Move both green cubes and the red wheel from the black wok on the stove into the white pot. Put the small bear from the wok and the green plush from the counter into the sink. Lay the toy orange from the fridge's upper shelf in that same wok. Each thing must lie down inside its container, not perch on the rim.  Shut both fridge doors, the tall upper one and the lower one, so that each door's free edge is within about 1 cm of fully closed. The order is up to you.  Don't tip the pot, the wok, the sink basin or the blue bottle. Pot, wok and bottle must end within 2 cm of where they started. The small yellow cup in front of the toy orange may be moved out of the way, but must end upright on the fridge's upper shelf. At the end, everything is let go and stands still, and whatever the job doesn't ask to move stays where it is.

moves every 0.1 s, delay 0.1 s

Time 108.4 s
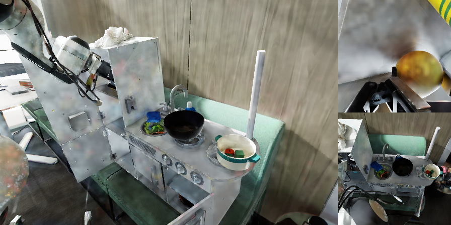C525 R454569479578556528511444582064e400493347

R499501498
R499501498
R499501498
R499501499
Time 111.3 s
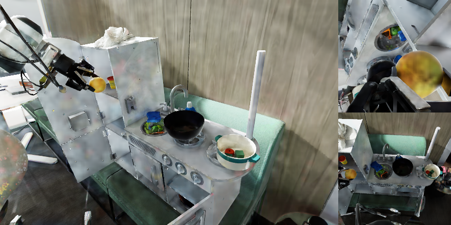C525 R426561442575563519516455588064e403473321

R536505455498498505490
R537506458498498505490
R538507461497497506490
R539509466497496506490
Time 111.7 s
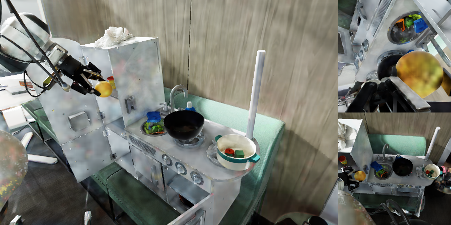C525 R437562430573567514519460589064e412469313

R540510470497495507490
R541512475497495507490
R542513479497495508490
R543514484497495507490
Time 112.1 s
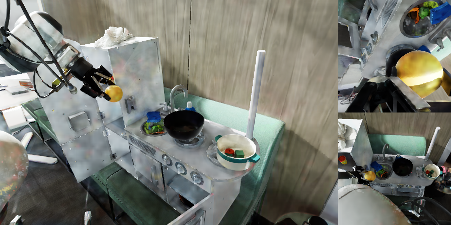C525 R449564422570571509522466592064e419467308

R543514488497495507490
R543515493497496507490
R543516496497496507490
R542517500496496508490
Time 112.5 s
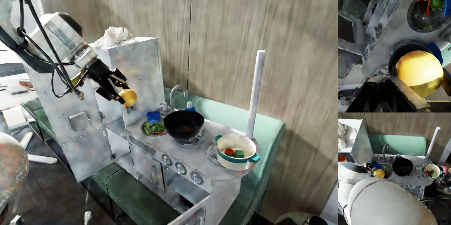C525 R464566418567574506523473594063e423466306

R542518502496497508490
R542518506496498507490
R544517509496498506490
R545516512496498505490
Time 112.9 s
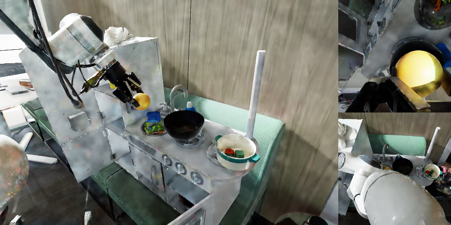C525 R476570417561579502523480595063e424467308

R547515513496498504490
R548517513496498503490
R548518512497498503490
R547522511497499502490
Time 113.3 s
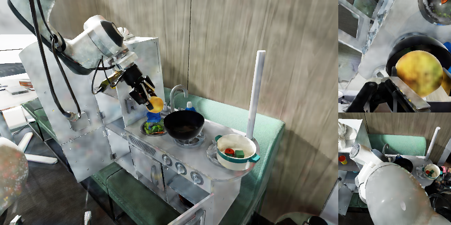C525 R489573418556583497524487596063e423469315

R547525510498499501490e491518542
R544529509499499500490
R542532508499498499490
R531524507
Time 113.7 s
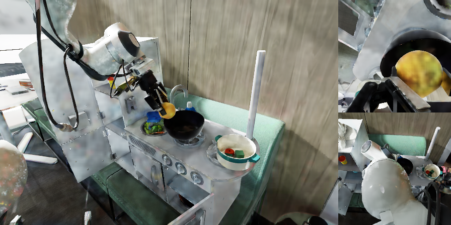C525 R500581419553585494524492597063e421473325

R527524506
R523522506
R522521505
R518515505
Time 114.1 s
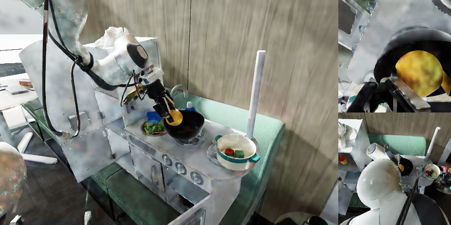C525 R508590419553584492524494597063e421478333

R516513505
R513511505503499500490
R512510505503499500490
R511509505503499500490
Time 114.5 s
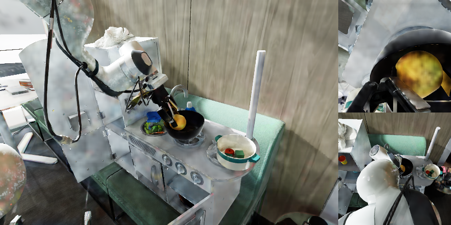C525 R510593419553584492524494597063e421480337

R511508505503499499490
R511508505503499499490
R510508505503499499490
R510507505
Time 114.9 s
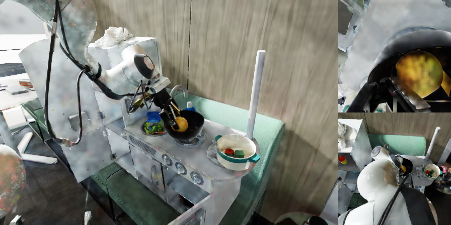C525 R512596419553584492524494597063e422481339

R509504505
R507502505
R506500505503499500490
R505499505503499500490
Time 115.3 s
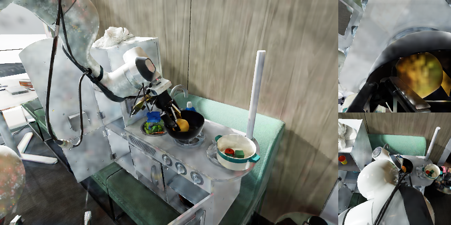C525 R513598419554584492524494597063e422483340

R505498505503498500519
R505498504503498500519
R504499503502499500519
R502500501501499500512
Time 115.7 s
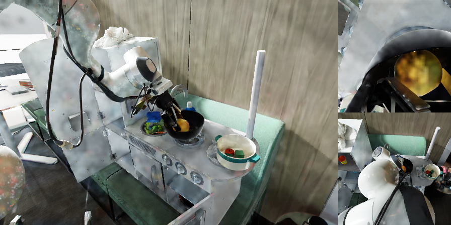C525 R514598420554584494523492597074e422483340

hold
hold
hold
hold
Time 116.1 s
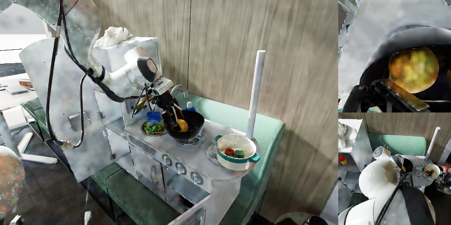C525 R515598420553584495523492597082e422483340

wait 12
R492487501
R485475501
R477463502
R473454499
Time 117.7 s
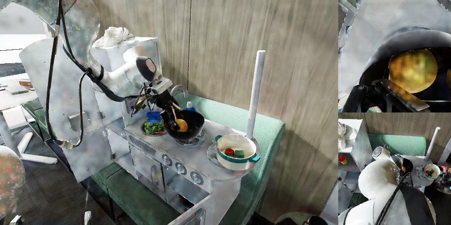C525 R513596421554584496521491597082e422482339

R470453501500498500460
R469456504500494501460
R473470509500488502460
R477482512499482503460
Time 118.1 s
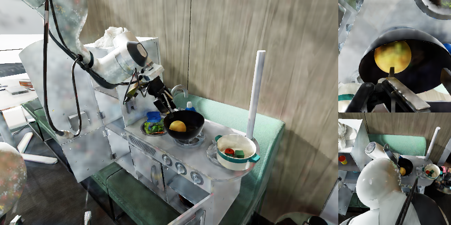C525 R505584426554584501515489598065e421477332

R482495515499478504460
R486504520500475504460
R488510522501475504460
R489512523501475505468
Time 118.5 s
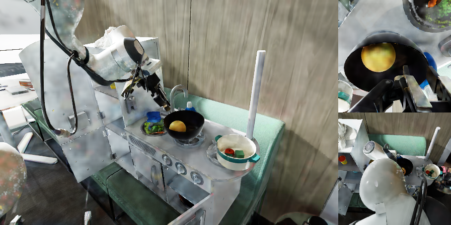C525 R500582432550586512493490599027e422475329

R490513525501475505478
R491513527501474505487
R492514529501474504500
R493515529501475504500
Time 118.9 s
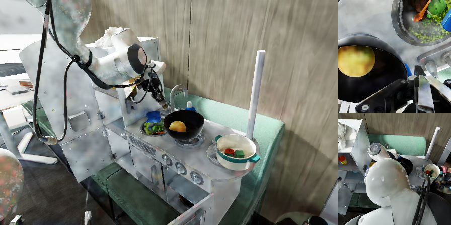C525 R497585439541587526467488593000e425476330

R496512522500482502500
R497510522500484502500
R498508523501486502500
R497507524501486502500
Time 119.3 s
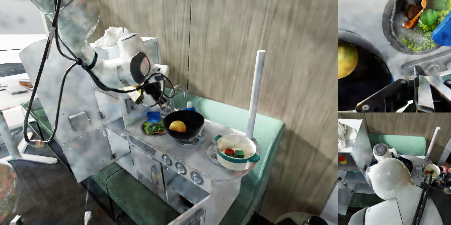C525 R494589445531588535447486583000e430478332

R499506521501489502500
R500506519501491502500
R499506518501492502500
R499506518501492502500
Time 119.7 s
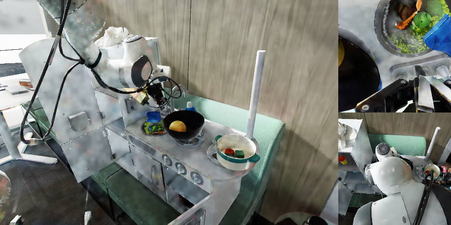C525 R494590448526589538439485578000e433479333

R499506518501492501500
R499506518501492501500
R499505516500494501500
R500504513500496502500
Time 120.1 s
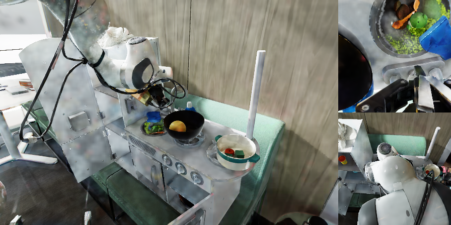C525 R493591451522589541432484572000e435480334

R500502511
R500502509
R499502508
R499502507
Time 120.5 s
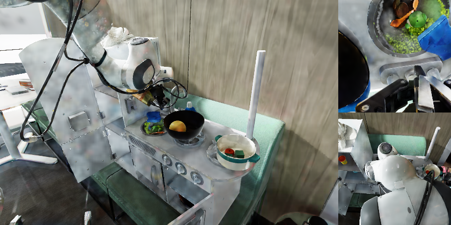C525 R493592452521588542431484570000e436481335

R499502506
R500502504
hold
hold
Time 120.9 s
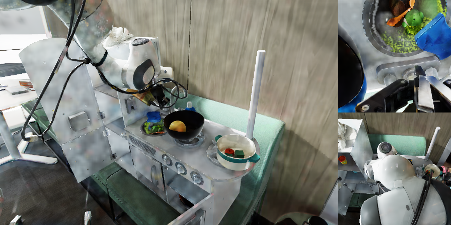C525 R493592454520588542431483570000e437482336

hold
R499499498
R499499498
R499500498
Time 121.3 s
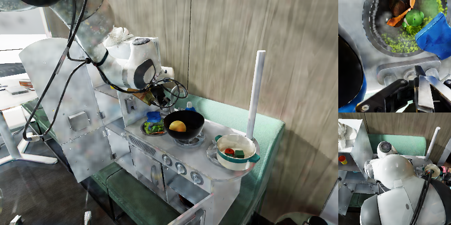C525 R493592454520589541431483570000e437482336

R499499498
R499499498
R499499498
R499499498
R499499498
R499499498
R499499498
R499499498
R499499498
R499499498
R499499498
R499500498
R499500498
R499500498
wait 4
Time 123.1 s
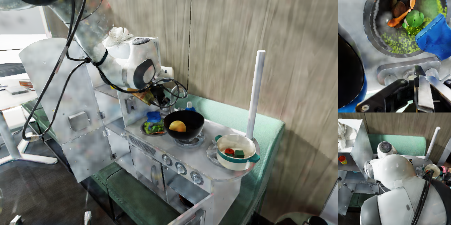C525 R493592454520589541431483570000e437482336

hold
R502512506
R504524512
R507535517
R511543523
R512533524
R513522523503501498500
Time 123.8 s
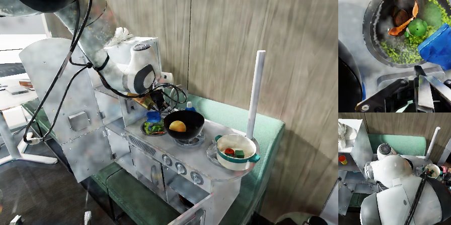C525 R492600454518590539431484570000e438484339

R511511521504501498500
R510504518504501498500
R511511521504501498500
R512520524503501499500
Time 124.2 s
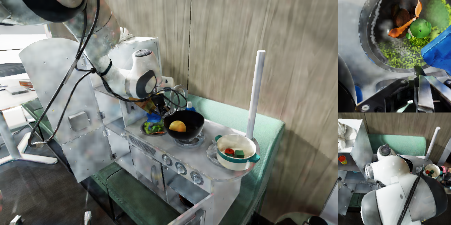C525 R493603456519590539431484570000e439488342

R507525519
R500526513
R493519507
R488512503
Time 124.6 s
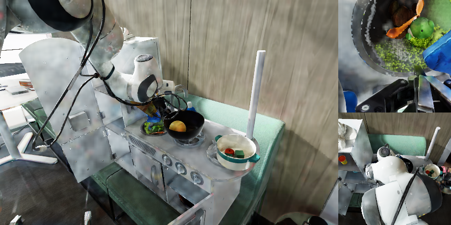C525 R494609458519590539431484570000e440491345

R484506499
R481504495
R479504492
R478502490
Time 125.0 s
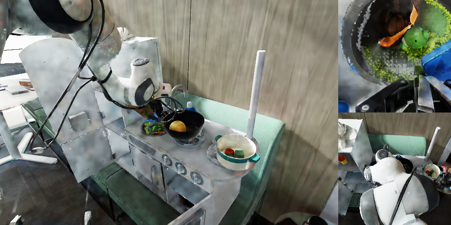C525 R490611459519590540430483569000e439492346

R479500490
R480499492
R482498493
R487498495
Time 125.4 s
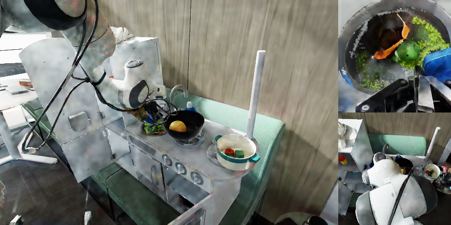C525 R484612457518590540430483570000e436490346

R491498495
R493498495502502498500
R493498495502502498500
R492498496
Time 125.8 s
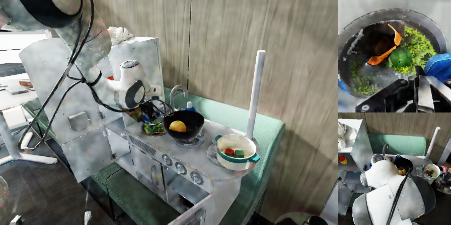C525 R480613457518589541430483570000e434490346

R492498496
R495497496
R498497496
R501497495
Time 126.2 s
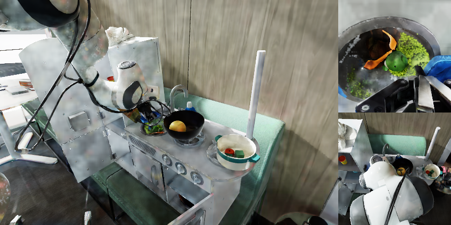C525 R478613457518589541430483569000e433490346

R502497496
R501497496
R501497496
R500498496
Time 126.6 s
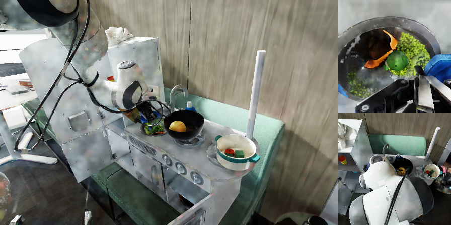C525 R478613457519589541431482570000e433489346

R500498497
R500499498
hold
hold
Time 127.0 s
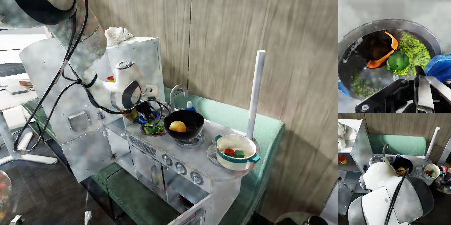C525 R478612456520589542431483570000e432489345

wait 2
R501492491
R503484481
R499473473
R495465468
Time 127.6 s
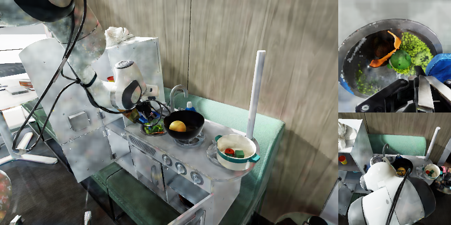C525 R479610454521588542431483571000e432487343

R488462466
R482462464499499500500
R473468463498498499528
R467474462497497498528
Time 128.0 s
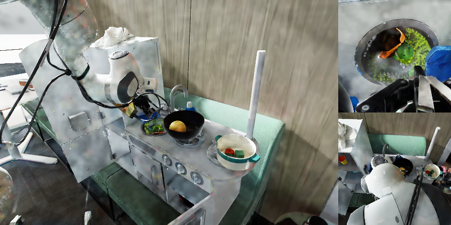C525 R477600446522587543431483570001e429479334

R462483463496496497525
R459488464496496496516
R458493465496496495507
R459494467496496495500
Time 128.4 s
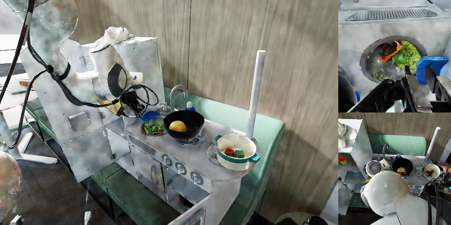C525 R466594437524587543426488567028e424473324

R460495469496496494500
R462493470496497494500
R464492472496497493500
R465490474497497493500
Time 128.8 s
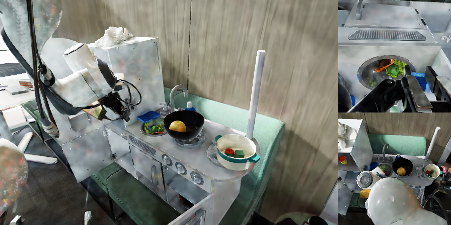C525 R453594428527587542422494562028e423469315

R465490476497496492500
R465491477497496491500
R463493480497495489500
R461494482497494488500
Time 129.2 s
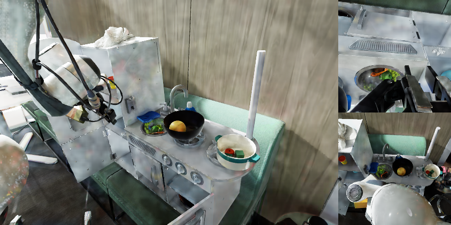C525 R440593421531586541419501558028e425467307

R460496486497493487500
R460498489497493487500
R461501494497493486500
R461503497497492485500
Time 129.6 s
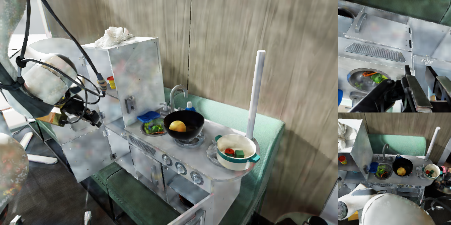C525 R426594416536584541415511551028e424466303

R462506501497491483500
R462510505497491482500
R462514510497491482500
R462515516497490481500
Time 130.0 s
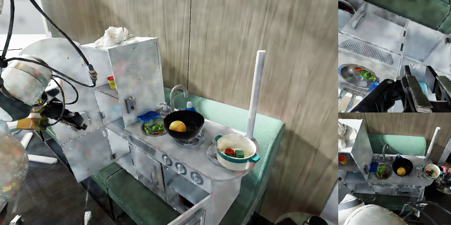C525 R413596412542580543412524542028e419466305

R462517523497490480500
R462518526497490480500
R461521529496490480500
R461523531496489480500
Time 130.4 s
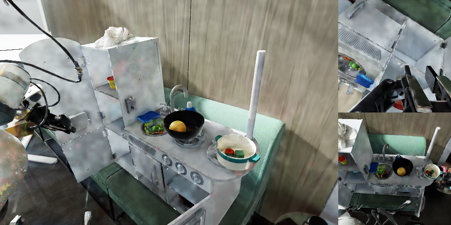C525 R401600414549574546413538531028e409469312

R461524532495489479500
R461525532495489479500
R461526532495489479500
R460527531494489480500
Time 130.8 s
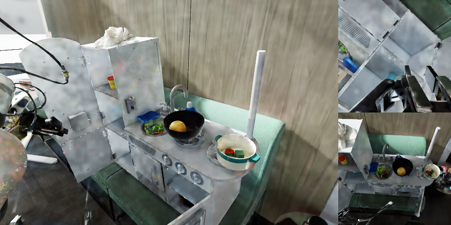C525 R390606419555567550417553520028e396475320

R460528530494490480500
R459528530494490480500
R459528529494490480500
R458529528494490480500
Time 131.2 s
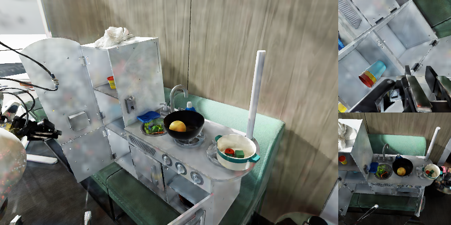C525 R379612426558559556426566508028e384483326

R458530527494491480500
R458531526494491480500e463552526
R458531526494491480500e465554525
R457532526493491480500
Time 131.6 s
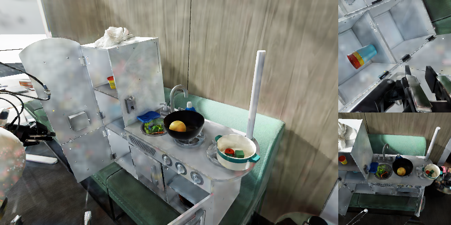C525 R368619432561551561438578497028e373494330

R458532527493490480500
R458531528494490480500
R458531527495490480500
R457531527495490480500
